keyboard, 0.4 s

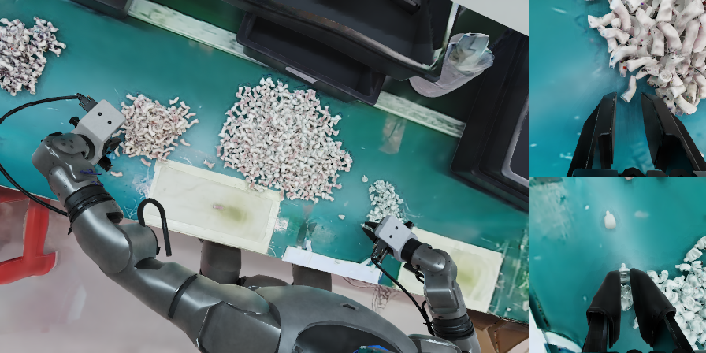R 384 711 -114, -41 85 31, 60 0 80, 9. L -158 726 80, 27 91 31, 75 0 -67, 20. Camera 735, 20 98 0, 98 -20 0

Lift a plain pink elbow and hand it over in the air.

R> r7 s1 x6 L> d1 x1
